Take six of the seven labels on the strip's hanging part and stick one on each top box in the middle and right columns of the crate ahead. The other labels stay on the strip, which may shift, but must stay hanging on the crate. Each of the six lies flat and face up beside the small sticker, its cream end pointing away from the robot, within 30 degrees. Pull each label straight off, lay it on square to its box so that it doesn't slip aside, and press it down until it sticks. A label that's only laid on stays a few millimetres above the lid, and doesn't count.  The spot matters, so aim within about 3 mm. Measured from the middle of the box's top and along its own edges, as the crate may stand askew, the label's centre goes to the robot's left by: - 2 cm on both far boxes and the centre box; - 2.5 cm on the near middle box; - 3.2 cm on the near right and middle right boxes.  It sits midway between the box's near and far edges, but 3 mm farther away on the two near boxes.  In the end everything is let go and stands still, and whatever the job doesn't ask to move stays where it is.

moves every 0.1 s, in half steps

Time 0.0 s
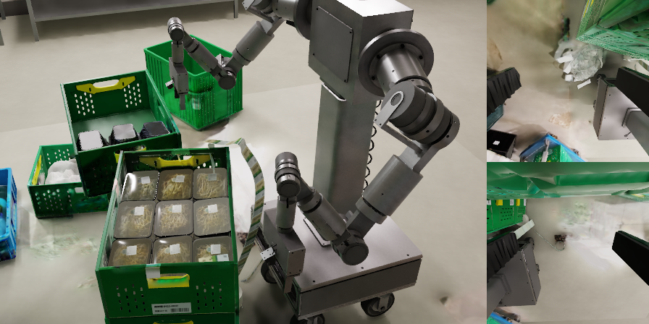C535 R435783760497600501469498595096e485766784 L525779506496600502467497594096e574765520

L500486506500500500494
L502472513500500500494
L499448532500500500489
L497428545501500503489
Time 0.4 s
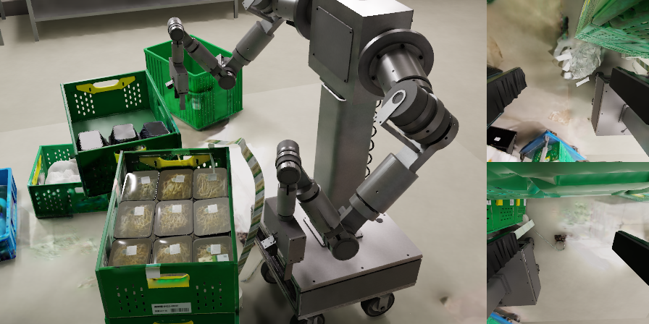C535 R435783760497600501469498595096e485766784 L525771511497600502467497594083e567763523

L485442579504506506492
L476462610506510508494
L477484613504510508500
L470498625507512509500
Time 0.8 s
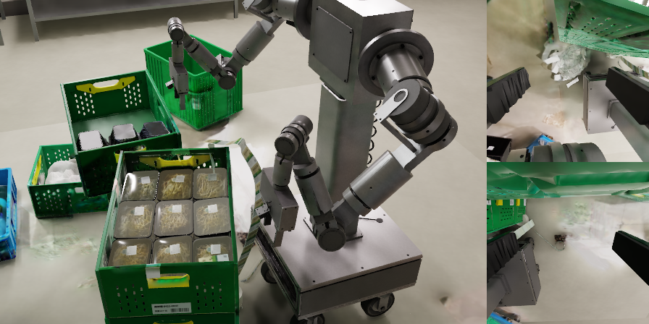C535 R435783760497600501469498595096e485766784 L520764535491599507474491596077e560760529

L472502628508514507500e492506559
L472504626508512507500e495504549
L472504622507512509500
L473504624507512509500
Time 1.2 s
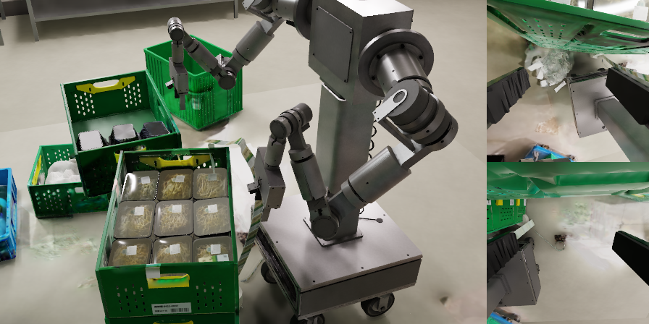C535 R435783760497600501469498595096e485766784 L514764559486598513483484597077e559760540

L475504625507512509500
L473504624507512509500
L477508624509514510500
L486510624511516510500
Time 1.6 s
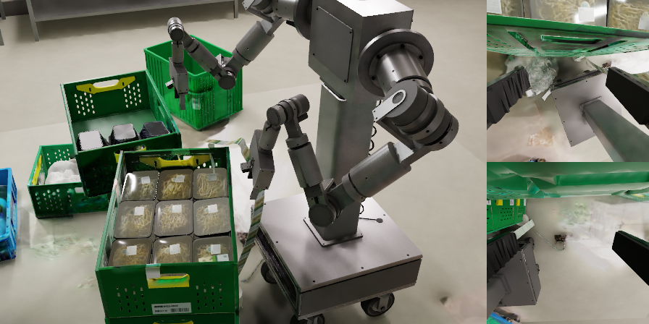C535 R435783760497600501469498595096e485766784 L507765591479595523495476597077e561761554

L495516621512520513500
L500520619514524515500
L510524614515524518500
L516526612517526519500e562530522
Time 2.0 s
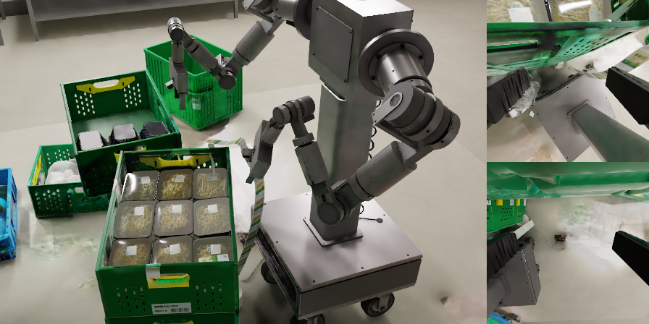C535 R435783760497600501469498595096e485766784 L507769614473589536513466593077e567765559

L521530609517528519500e565528519
L525532609519528519500
L524532606517528519500
L525532604517528519500
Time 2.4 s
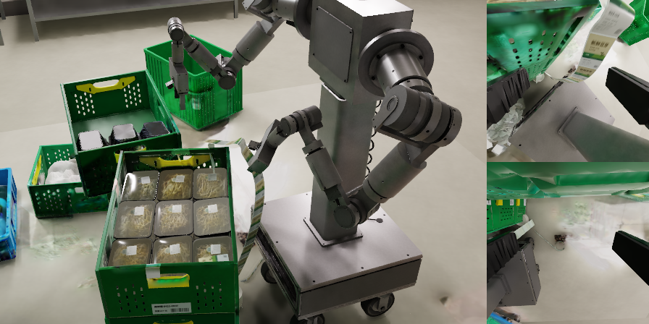C535 R435783760497600501469498595096e485766784 L511774639469578555539458582077e581770561

L522528595515524518500
L519528583514522515500
L513520558509516510500
L508512531504508506500e518504510
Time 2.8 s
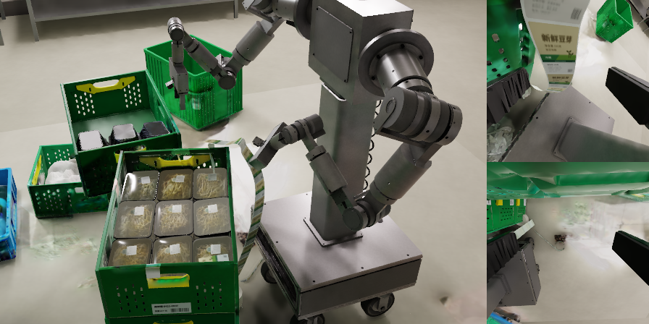C535 R435783760497600501469498595096e485766784 L515780658471567568557455569077e588772561

L505504515e514502509
L503502503
hold
hold
L495502502496492499500
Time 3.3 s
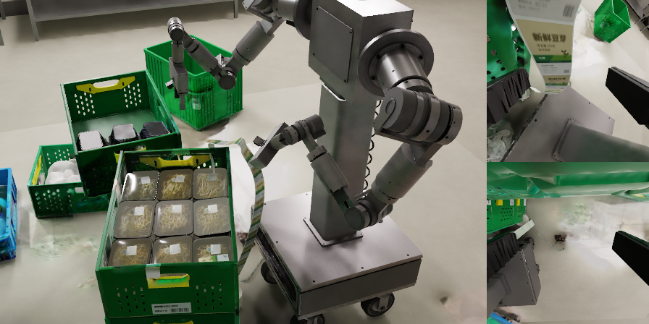C535 R435783760497600501469498595096e485766784 L515780659471566569558455568077e589772562

L490504505493486495500
L481506510486474491500
L471506511479460488500
L471504517482464490500
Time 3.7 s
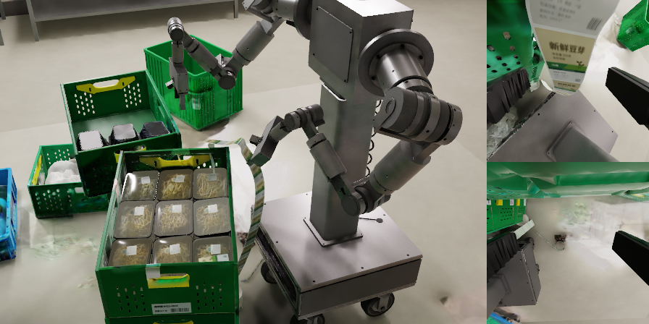C535 R435783760497600501469498595096e485766784 L510782661461577551536462585077e588769575

L472504518486472493500e457474538
L474504514492486497494e448482503
L473502510497498501494
L486502504500500500489
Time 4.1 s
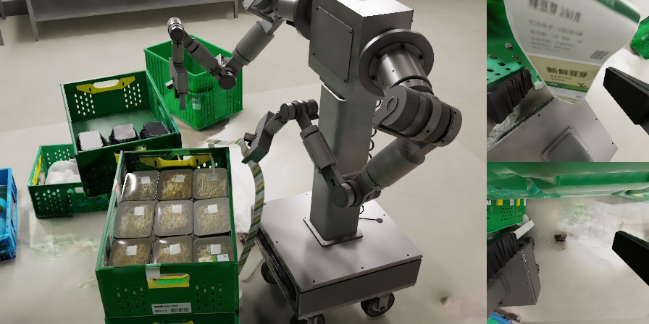C535 R435783760497600501469498595096e485766784 L505783663459580543527466590069e580765579

L497500501500500500489e477498481
L500500500500500500489e473496475
L497500497500500500489
L499500497500498500489
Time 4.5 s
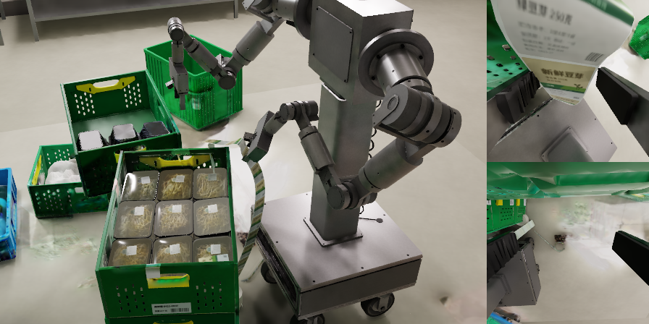C535 R435783760497600501469498595096e485766784 L505783664459580544528465590057e577765576

L499500497500498500489
L501502498500500500494e492498493
L500500500500500500494
L498500499500498500494
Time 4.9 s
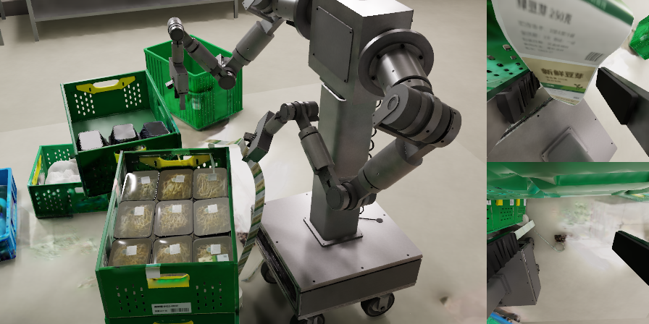C535 R435783760497600501469498595096e485766784 L505783664459580544528465590057e576765575

L498502499500498500504
hold
hold
R502496488499500502494 L511496493
R503492473497500503494 L524490487
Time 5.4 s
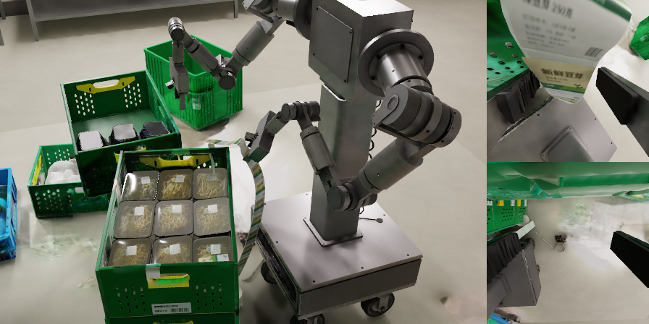C535 R436782758496600500469498595092e485766782 L506782663458580543527466590056e577765575

R507484443495500507489 L533490480501496496500
R512476419494500511489 L541490474502494494504e510510478
R515470399489500513492 L541502457504482489500e521514476
R516466385488500515495 L535514442509470482504
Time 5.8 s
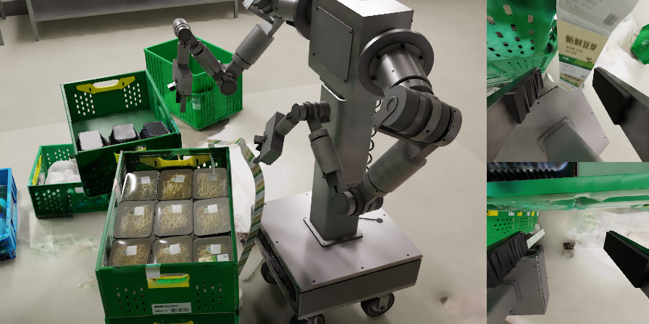C535 R438777739487599494470501595078e486766771 L515781655459582541514461591048e581768572

R500500500500500500500 L500500500500500500500
R500500500500500500500 L500500500500500500500
R503490467498502506500 L509502480505488493500
R503496486 L504504495
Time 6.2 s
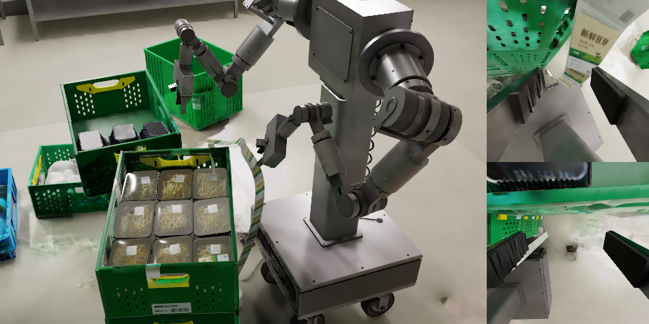C535 R439776736486599494470502595077e486766766 L516782653460582541511460591046e584769571

hold
hold
hold
L502498507497500503531
L502494513494500504531
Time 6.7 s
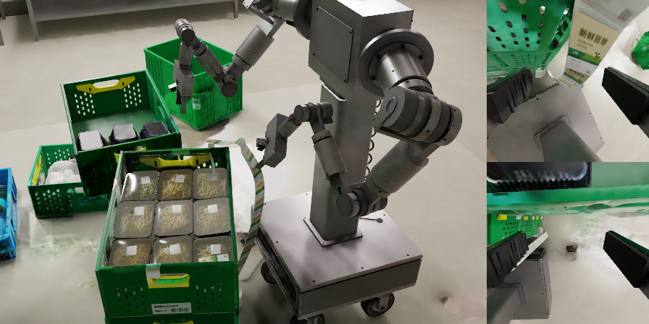C535 R438776736486599494470502595077e486766766 L516782654459582539511461592073e583768572

L500488523489500507507
L500484530486500510500
L501488526491500507500e472484518
L502492520494500504500e470486506
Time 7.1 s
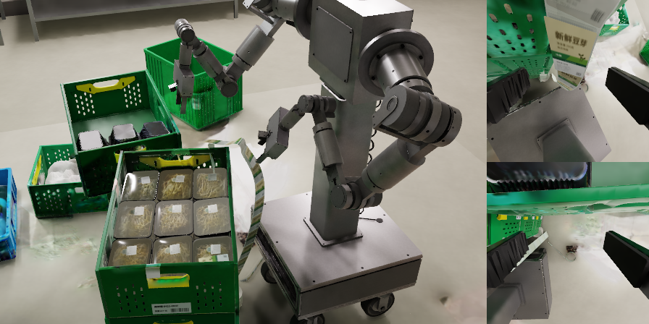C535 R438776736486599494470502595077e486766766 L516779659454583533512469594077e580765577

L499496508
hold
hold
hold
L490504503
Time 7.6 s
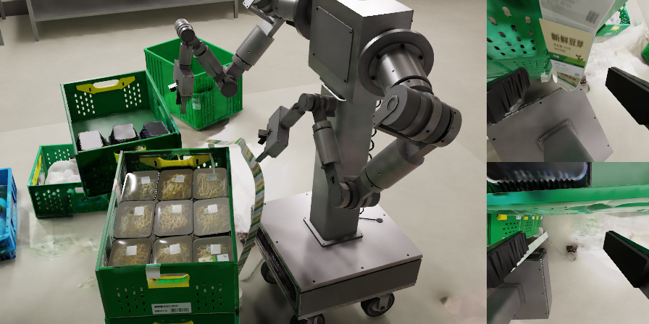C535 R438776736486599494470502595077e486766766 L516779660454583532513471595077e578764577

L481510506
L471520509
L462526512501500498500e466490484
L469518508501500498494e464488483
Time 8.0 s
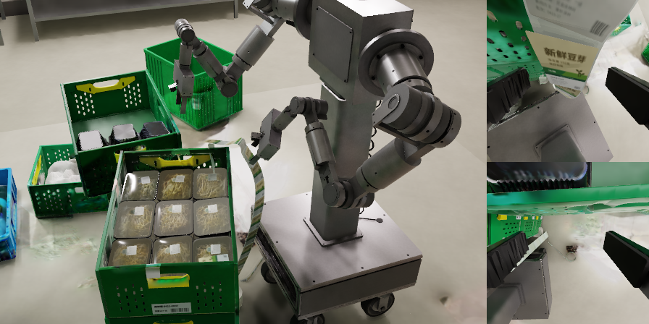C535 R438776736486599494470502595077e486766766 L510783662455583533512470594077e574763576

L478510503499500502494
L490506503499500502489
L498502499500500500489
L500500500500500500489e483494488
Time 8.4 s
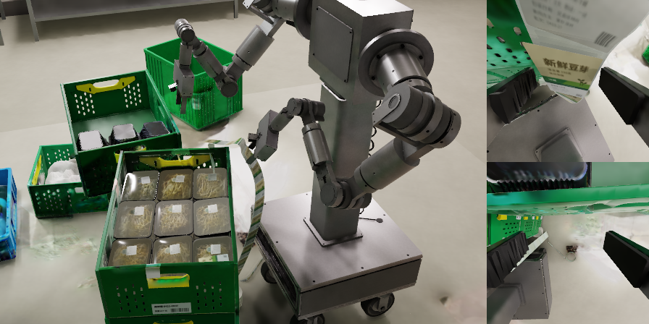C535 R438776736486599494470502595077e486766766 L507784663454583532513470595063e572762575

L500500500500500500489e478494486
L499498497500500500489
L499500497500500500489
L498500499500500500494
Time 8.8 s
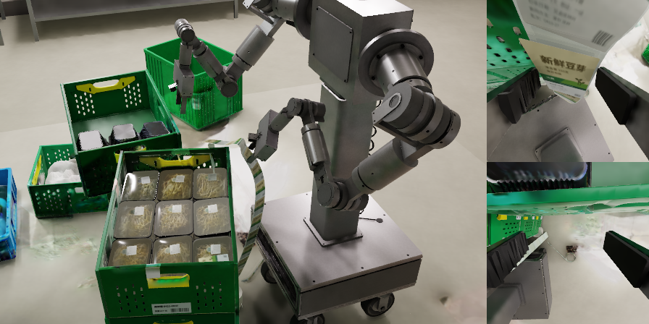C535 R438776736486599494470502595077e486766766 L508784663454583533513470594055e569762573

L500500500500500500494
L500500500500500500494
L497500501497506501507
L497502501497512503500
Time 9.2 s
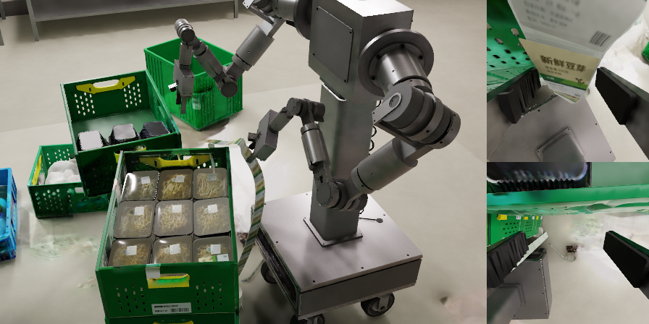C535 R438776736486599494470502595077e486766766 L507784663455583533515470594055e568761573

L496502501496512505500
L496502501494512504500
L497502503494514504500e472488484
L497502503494514504500e471488481
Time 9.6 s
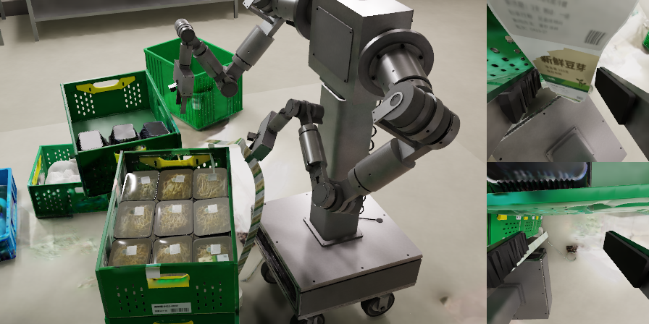C535 R438776736486599494470502595077e486766766 L507785664456583535526475593055e564760570

L496500501494512504500
L497500503496514505500
L497500501497508503500
hold
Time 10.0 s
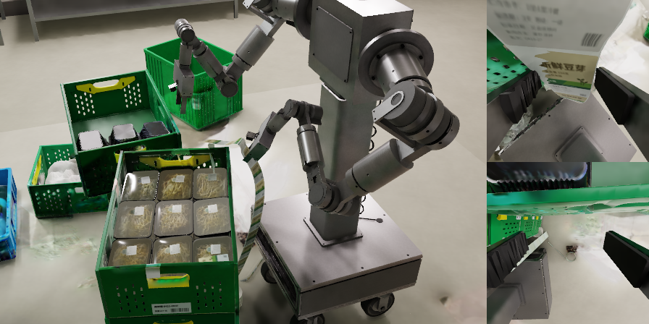C535 R438776736486599494470502595077e486766766 L506785664456582536533478592054e561759568

hold
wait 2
R501496485497500501500 L500500500500500500504
R504492472497500503500
R510484442495498507500
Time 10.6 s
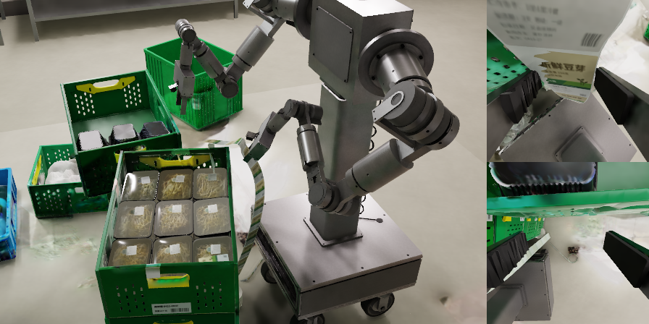C535 R439774730484598492470503595077e487765762 L506785664456582536533478592053e561759568

R513476415492498510500
R520470397492498512500 L510496495
R526468386491496514500 L522492491e498502489
R546466389490488511500e519490441 L530490487e501504485
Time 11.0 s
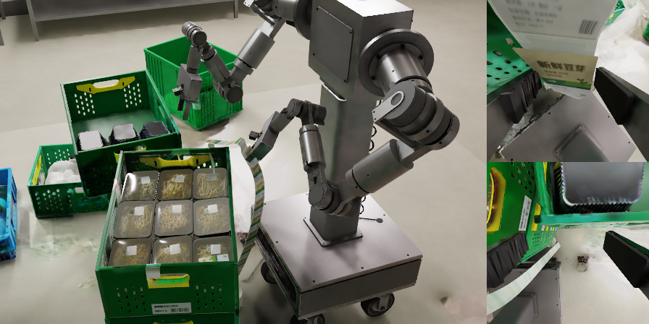C535 R444768708475596485467506594077e491764748 L509783663456582536533478592053e562759567

R562466397493482508500e518488445 L534488482
R571466408495476507500 L535498466505486491500
R581468416496472505500 L532506452510474484500
R587470423498472506500 L535510436512462477500
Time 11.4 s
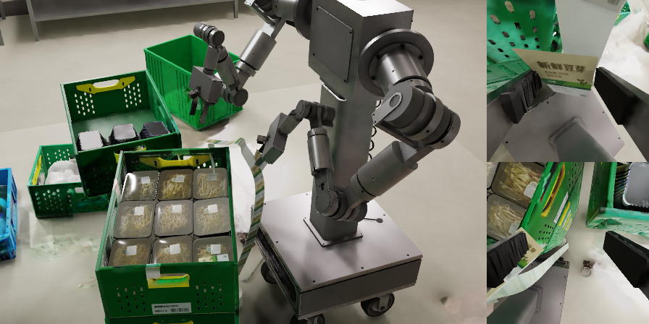C535 R459761690474594477452508587077e495761738 L516783656457584534523473594053e567763565

R593470429499470504500 L538512422514454473500
R589470430499466502500 L524498421516452472500
R583472428499464502500 L507482422517448470500e550518520
R564474421499456504500 L489466428516448472500e526504539
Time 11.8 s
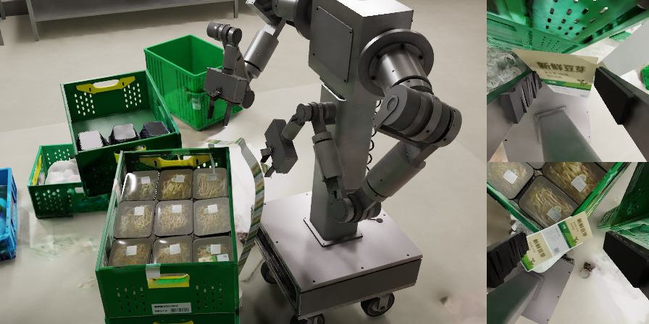C535 R478755674478593471432507573077e502758726 L520782637464589529479463590053e578768565

R545476414499450504500 L478454437516450472500
R518482413499450504500 L466446439516452472500
R495486413501446504500 L461442442518454474500
R479490416501446504500e449462482 L461440442518454474500
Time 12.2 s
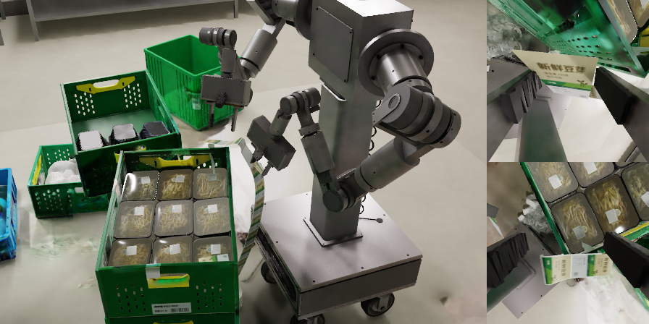C535 R483751655489592463408505539077e500751718 L514771623474592528439462569053e574764573

R467490418499448504500e444458484 L459440441516452474500
R462492421501446504500 L449448452516450472500
R465492420501446504500 L441456464516448472500e428454500
R469492427501454503500 L431472480516448472500e431458486
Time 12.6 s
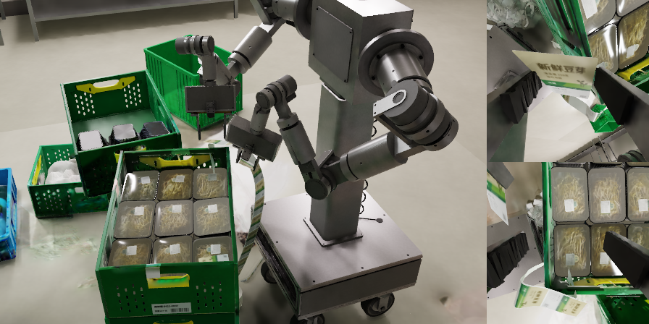C535 R475749634504592462400501493077e488740714 L502760611484594532408475530053e558754578

R472492435501458503500 L419484488516448472500
R481494457499472502500 L416496508516450472500
R489496477499486502500 L414506520516452474500
R495498490500492500500 L422508521513458475500e453464477
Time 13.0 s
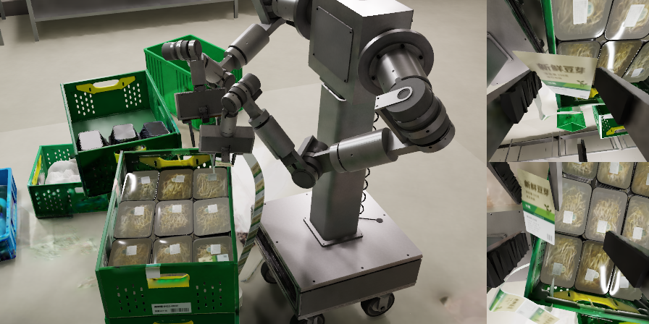C535 R471748626510592463403500474077e483732710 L483760614491592539401494490053e548745580

Re512498491 L429506519512464477500e453468466
Re516502491 L451506506507474486500
L473502505503486492500
L486502504501494496500
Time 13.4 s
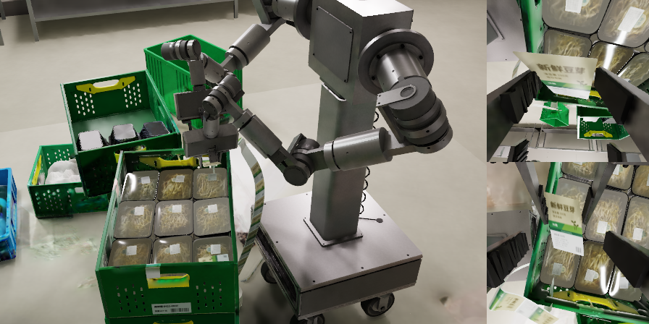C535 R471748625511592463403500474077e485732709 L474761616493591542404505474053e542740576

Le495500483
Le497502484
hold
hold
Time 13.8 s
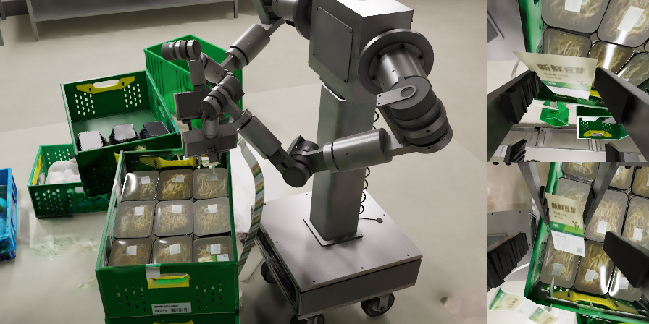C535 R471748625511592463403500474077e485732709 L474761616493591542404505473053e541740574

hold
hold
hold
R502514494
R503528491496500501500
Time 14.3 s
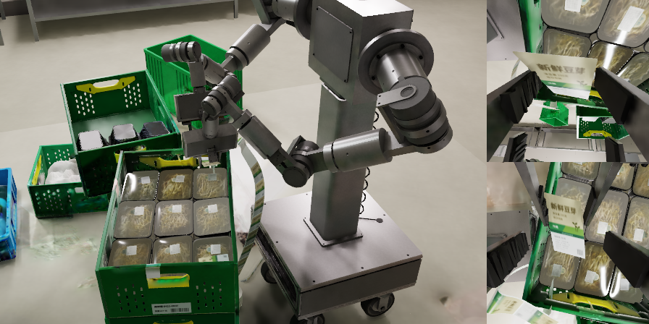C535 R471750625510592462403500474077e486733709 L474761616493591542404505473053e541740574

R505550487494500500500
R506568483494500498500
R506552489496500499494
R504532495500500500494
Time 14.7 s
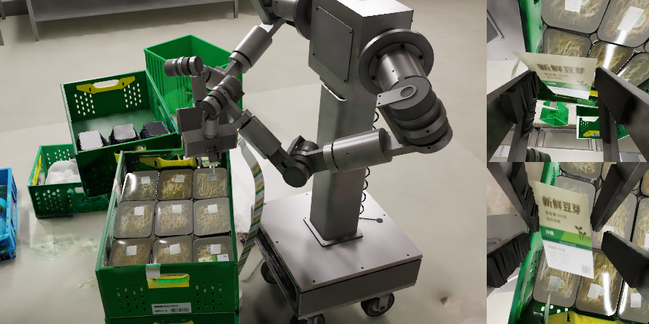C535 R472760622511590458403499474073e489740712 L474761616493591542404505473053e541740574

R501514496500500500489
R501502498500500500489
R500500500500500500489
R502500501500500500489
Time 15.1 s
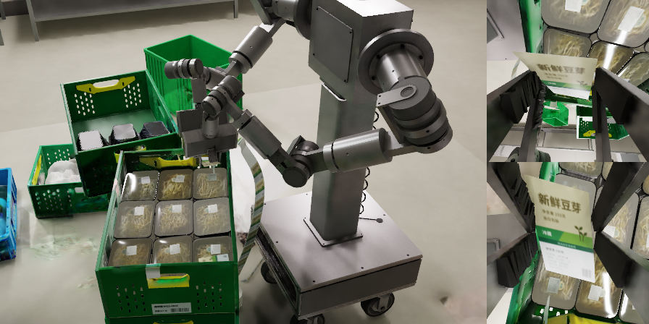C535 R472762621510590459403499474056e489740713 L474761616493591542404505473053e541740574

R502500501500500500489
R500500500500500500489
R500500500500500500491
R500500500500500500494
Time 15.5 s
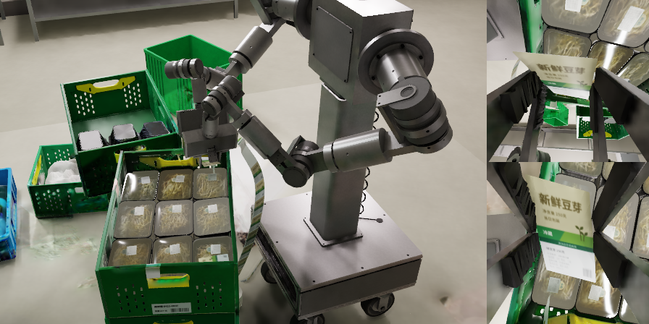C535 R472762621510590459403499474054e490740713 L474761616493591542404505473053e541740574

R500500500501500498494 L500500500500500500523
R500500500500500500504 L500500500500500500523
L504490489500500500506
L505482479e487500464
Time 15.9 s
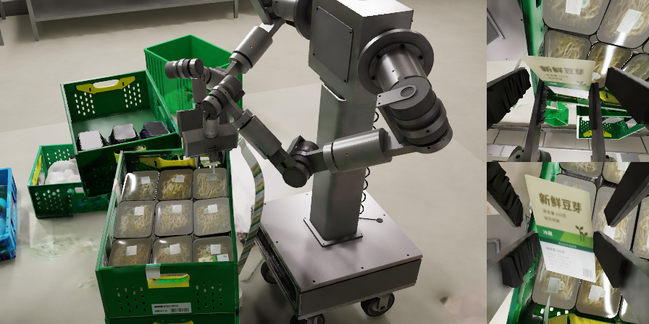C535 R473762621510590459403499474054e490740713 L474759615493590542404505473076e541740573

R499504504501508498500 L513468464499502502500e485500452
R497508508503516497500 L521460446496506505500
R495516515508534496500 L543474462495522513500
R490524522508550496500 L563490478492536523500
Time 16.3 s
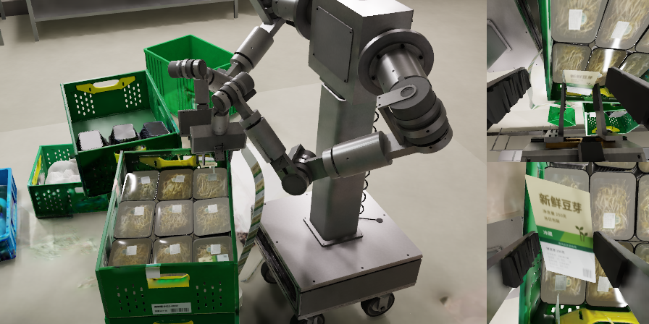C535 R471764623506592460401502490054e492742713 L480753607492591541402500482076e540742566

R490532528510560495500 L575500486489542526500
R489536532513568494500 L581504493486546527500e532540465
R493536527511570493500 L576512508486548529500e534538465
R498538525511570493500 L568522518485550531500
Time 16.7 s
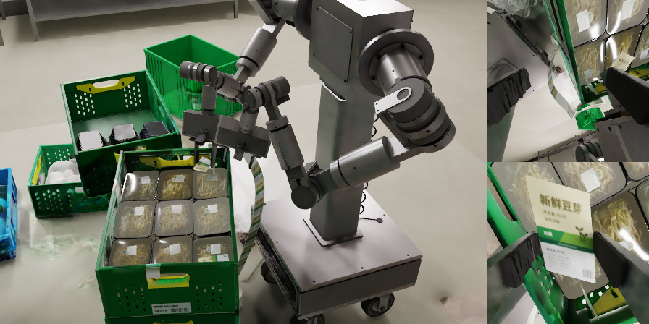C535 R468773631489595471412505548054e501747713 L499754606484592535406475524076e548751560

R502540520511568493500 L560532534487550529500
R505542517511568493500 L554538545487550529500
R510546514513570494500 L549542553486548529500
R512546508513570494500e514484479 L545546558486546527500e545530499
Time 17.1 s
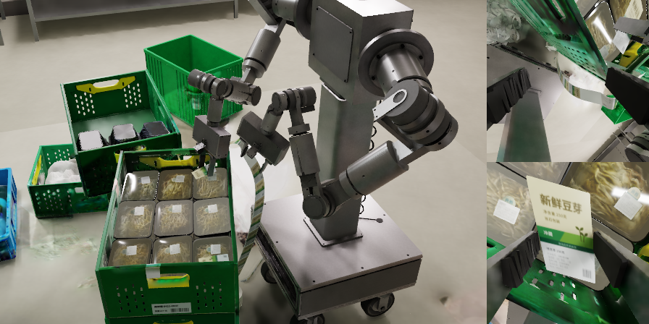C535 R469783635483598489451502587054e508746709 L510762617475591533430460559076e557758556

R511540506511562493500e502482484 L543546558486546527500e546530502
R506534508510554495500 L544546560486548527500
R507522505506536496500 L542548560486548527500
R504512501503520499500 L539548558486546529500
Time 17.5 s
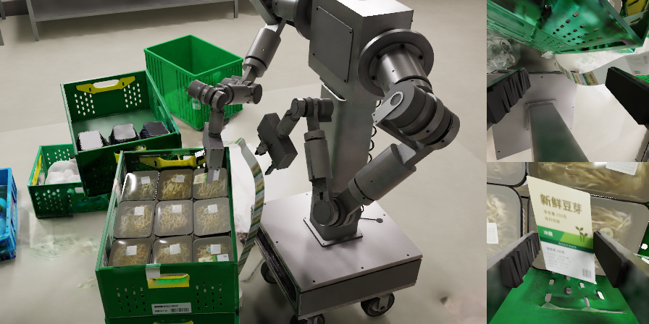C535 R471789636485599500483497598054e509742706 L518771629469589534462455581076e564762554

R502506501502510501500 L534550559486546529500e538520494
Re481500506 L530554558486548527500e539522497
Re476502508 L528558559486548527500
R493500502 L520560556486546529500
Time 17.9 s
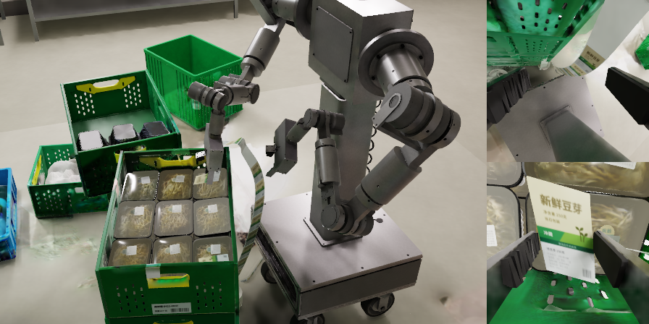C535 R471790636484599501487496599054e507742706 L525784645461584539510462592076e570766551

L514564556486546527500
L508566554486548527500e510506489
L505556546487542525500e514506496
L509552541490536522500
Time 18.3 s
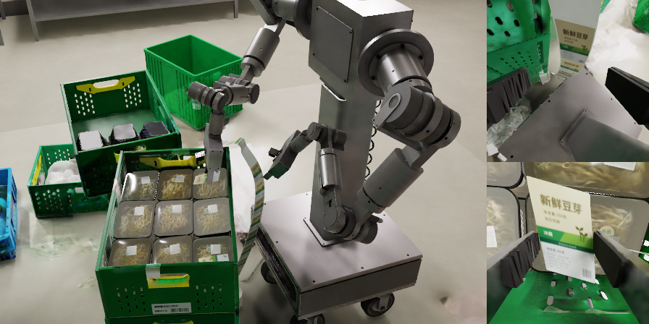C535 R471790636484599501487496599054e506742706 L527797657459579545548476585076e570766549

Re480502508 L505536527493524514500
Re478502507 L502520513495512507500
R497500503 L501508509499506504500
hold
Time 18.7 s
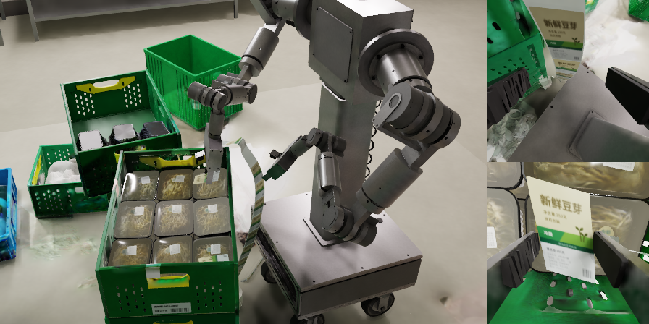C535 R471790636484599501487497599054e505742707 L527801660459578547556482581076e569766548

hold
hold
hold
hold
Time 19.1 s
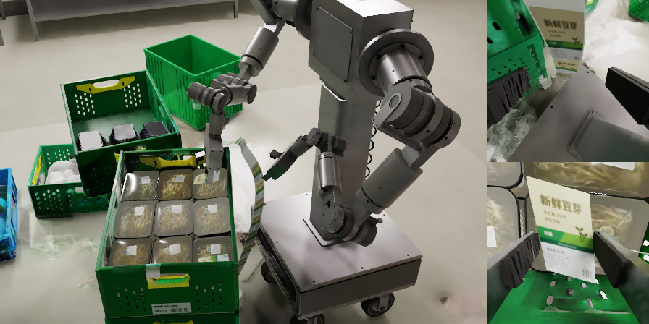C535 R471790636484599501487496599054e504742707 L527801660459578547556482581076e569766548

hold
hold
R503510499498500499500
R506522500497500501500
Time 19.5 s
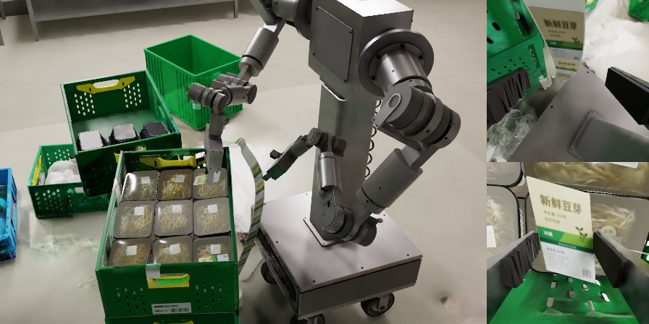C535 R471792636484599500487497599054e505743708 L527801660459578547556482581076e569766548

R509534503497500501500
R509542503497500501500
R506534502
R501522503e490508511
